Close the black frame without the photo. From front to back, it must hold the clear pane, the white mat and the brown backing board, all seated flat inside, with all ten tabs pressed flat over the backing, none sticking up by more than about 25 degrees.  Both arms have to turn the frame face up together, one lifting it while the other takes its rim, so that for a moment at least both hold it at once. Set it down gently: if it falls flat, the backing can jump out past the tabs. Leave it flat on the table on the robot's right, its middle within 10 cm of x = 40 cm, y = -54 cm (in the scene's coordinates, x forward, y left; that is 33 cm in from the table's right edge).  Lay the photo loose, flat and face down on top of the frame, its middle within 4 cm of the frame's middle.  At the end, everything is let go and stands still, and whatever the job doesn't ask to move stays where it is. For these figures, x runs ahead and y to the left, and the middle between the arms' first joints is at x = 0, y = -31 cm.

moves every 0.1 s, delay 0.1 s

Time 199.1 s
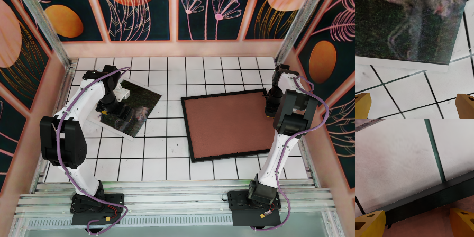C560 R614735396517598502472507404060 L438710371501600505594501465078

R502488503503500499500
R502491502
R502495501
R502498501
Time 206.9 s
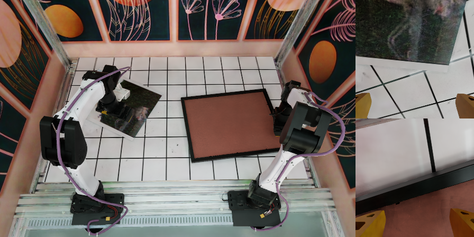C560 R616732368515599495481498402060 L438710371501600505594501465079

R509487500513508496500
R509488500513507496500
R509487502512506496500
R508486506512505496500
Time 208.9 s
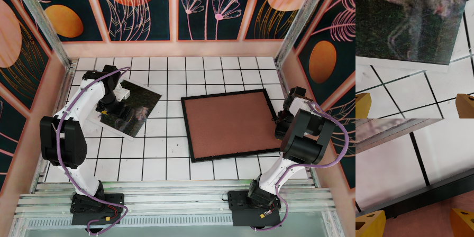C560 R618733367519598506472511405060 L438710371501600505594501465079

hold
R501503500
R501506501498500501500
R502509502
R502509502497500501500
R501512500496500502500
R500514499495500502500
R499515498495500503500
R499513499495500502500
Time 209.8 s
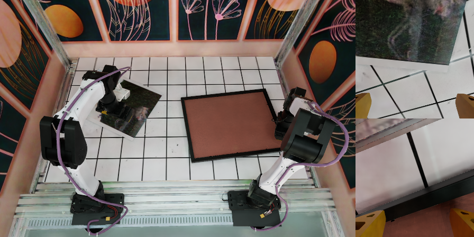C560 R618734366518598504472509405060 L438710371501600505594501465079

R499511500496500502500
R499509500496500502500
R500508500497500501500
R500508500497500501500
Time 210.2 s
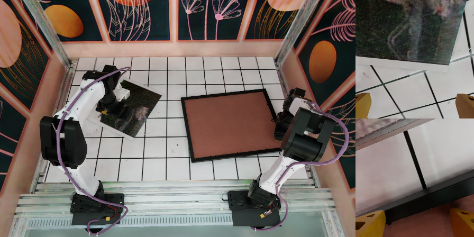C560 R618735366517598504472508404060 L438710371501600505594501465079

R500508500497499501500
R500507500497500501500
R499506499
R498506497497500501500
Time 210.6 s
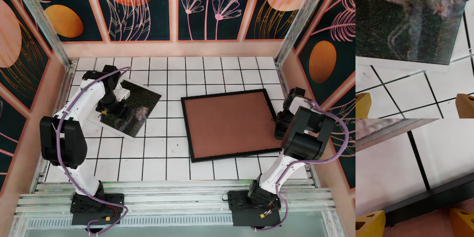C560 R619735367517598503472508404060 L438710371501600505594501465079

R498506495497500501500
R497506495
R497506495
R498501496499500500500
R498495496501500499500
R499491496502500498500
R499486497504500498500
R499486497504500498500
R499486497504500498500
R499487497503500498500
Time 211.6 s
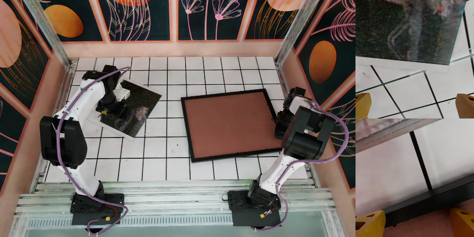C560 R619735367517598504472509404060 L438710371501600505594501465079

R499488497503500498500
R500490498503500498500
R500494498
R500498499
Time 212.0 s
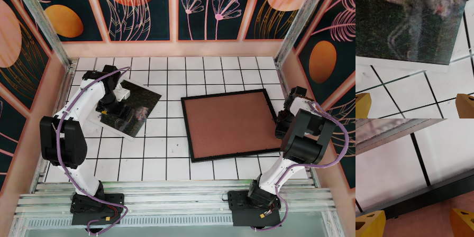C560 R618732367519598507472512405060 L438710371501600505594501465079

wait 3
R501505500498500500500
R501508500
R501511500497500501500
R501512500496500501500
R500514499495500502500
R499517497494500502500
R498517497494500503500
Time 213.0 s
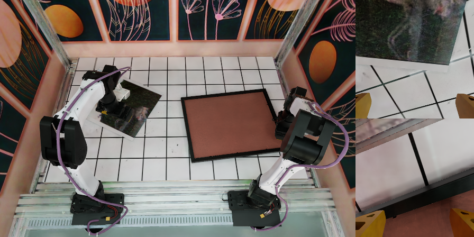C560 R618733366518598505472510405060 L438710371501600505594501465079

R499514497495500502500
R499512498495500502500
R499511498496500502500
R499511498496500502500
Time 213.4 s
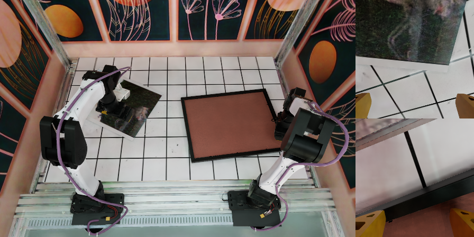C560 R618734366517598504472509405060 L438710371501600505594501465079

R499510499496500502500
R499510499496500502500
R500508499497500501500
R500506499
R500505499
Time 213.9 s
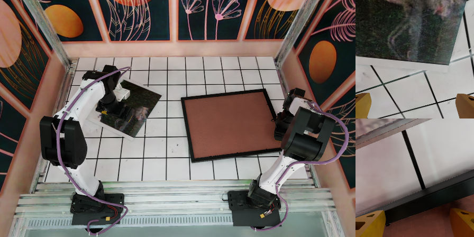C560 R618735366517599503472507404060 L438710371501600505594501465079

R498507497497494501500
R497508495496487502500
R495509493495482502500
R493511491494478503500
R491512489494477504500
R489514486493475505500
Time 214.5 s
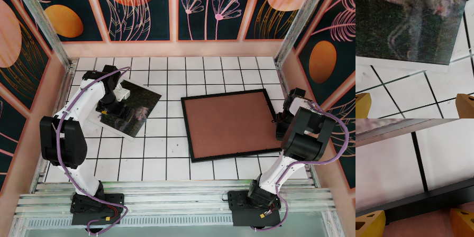C560 R618735366517598503486506401060 L438710371501600505594501465079

R489515484493474505500
R489516482492473504500
R489518481491477504500
R490519481490484504500
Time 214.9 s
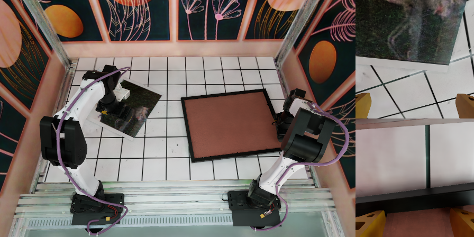C560 R617735366515599505505505400060 L438710371501600505594501465079

R489522477487489505500
R487525472484492505500
R485528467480492506500
R483532462477493507500
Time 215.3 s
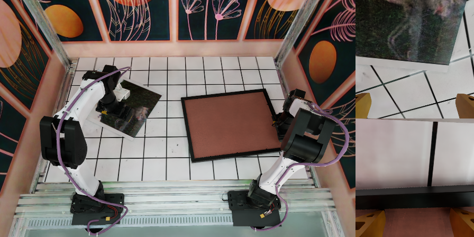C560 R617735365514599505510503401060 L438710371501600505594501465079

R484531461477493507500
R484532461478492507500
R484532461478491506500
R483532461478490506500
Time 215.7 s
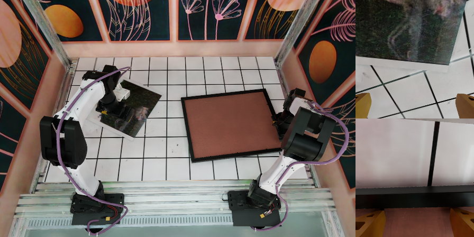C560 R617735365513599503513501401060 L438710371501600505594501465079

R483532461478490506500
R484532461478490506500
R500500500500500500500
R500500500
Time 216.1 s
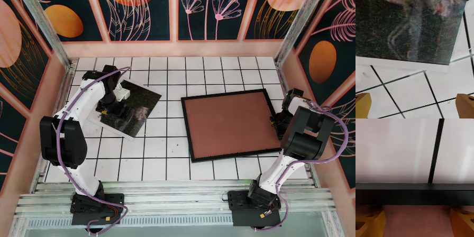C560 R615736365513599501518499402060 L438710371501600505594501465079

R500500499
R499499499
R499498499
R499497498
R499498498
R496503492496499501500
R494508486493498502500
R491512480490497503500
R489517474486496504500
R486522467483495505500
R485527461480494506500
R485526461480494505500
R485526461480495505500
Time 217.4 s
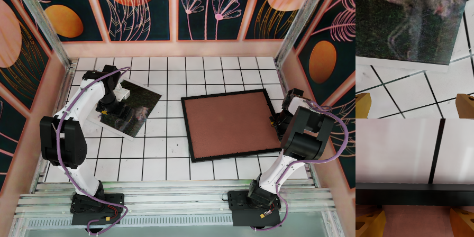C560 R616736365513599501519498402060 L438710371501600505594501465079

R491511473487497502500
R497496486493499499500
R503481498500501496500
R508466510506503493500
R504459507504504494500
